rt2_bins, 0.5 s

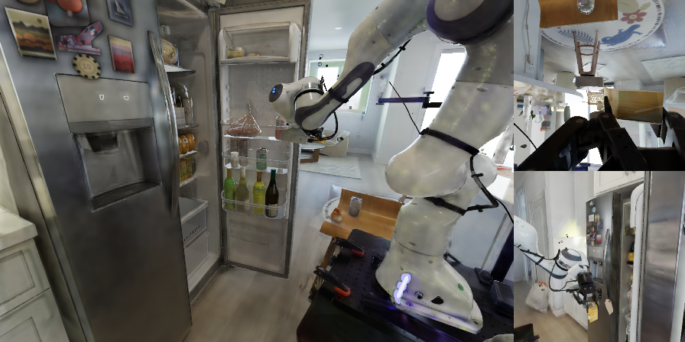R 413 -305 1118, -18 -84 -52, 98 -21 1, 37. Camera 80 633 1254, 55 -78 -30, -81 -58 2

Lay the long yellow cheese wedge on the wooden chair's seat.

0 105 107 91 132 128 120 255
